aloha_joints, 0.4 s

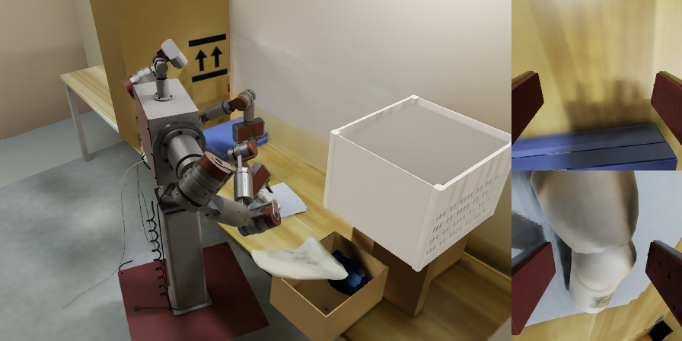R joints 136 -106 -150 -80 7 101 -52, 400 39 52, 50 2 -87, 79 41 46, 58. L joints -113 -77 127 -113 -27 124 34, 440 355 104, -1 3 -100, -99 -14 1, 69. Camera -259 -1452 1308, 31 76 -56, 93 -38 0
[-1.974, -1.350, 2.221, -1.978, -0.475, 2.163, 0.594, 0.82, 2.378, -1.849, -2.613, -1.395, 0.120, 1.760, -0.911, 0.69]

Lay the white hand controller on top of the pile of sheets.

[-1.974, -1.350, 2.221, -1.978, -0.475, 2.163, 0.594, 0.83, 2.420, -1.787, -2.525, -1.575, 0.165, 1.916, -0.975, 0.68]
